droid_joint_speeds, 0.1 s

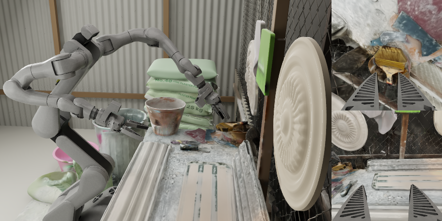R joints -128 3 8 -164 6 -17 5, 343 -258 217, 94 -1 -35, -1 -100 -1, 118. L joints -59 25 143 -80 0 9 -28, 758 192 144, 60 2 -80, -47 81 -34, 51. Camera 608 -1699 865, -10 93 -34, 99 11 0

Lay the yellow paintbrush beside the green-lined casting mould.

[0.00, 0.00, 0.00, 0.00, 0.00, 0.00, 0.00, 0.01, 0.07, 0.02, -0.03, 0.05, 0.01, 0.08, 0.03, 0.56]
